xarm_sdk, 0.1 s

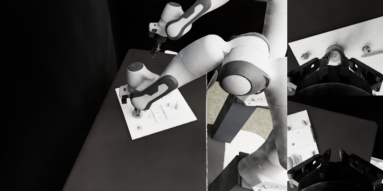R 623 -323 147, 30 9 -95, 30 -95 0, 29. L 610 82 35, 0 0 -100, 34 -94 0, 31. Camera 407 676 890, 18 -63 -75, -96 -27 0
right.set_servo_cartesian([623.5, -322.8, 147.0, -179.9, -18.1, 17.4])
right.set_gripper_position(288)
left.set_servo_cartesian([610.4, 81.7, 35.4, 179.8, 0.2, 19.7])
left.set_gripper_position(312)

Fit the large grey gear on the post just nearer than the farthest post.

right.set_gripper_position(294)
left.set_servo_cartesian([608.2, 82.2, 33.4, 179.4, -0.1, 19.7])
left.set_gripper_position(0)
